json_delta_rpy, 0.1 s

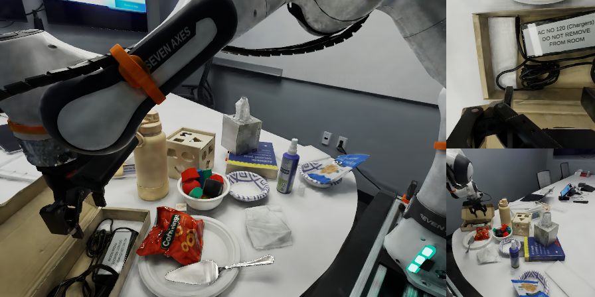R 507 496 94, 7 -11 -99, -65 75 -13, 76. Camera 75 565 446, 63 -65 -43, -70 -71 6

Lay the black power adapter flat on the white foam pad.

{"arm": {"position": {"x": -0.4, "y": -0.2, "z": -0.3}, "grip": 0.87}}
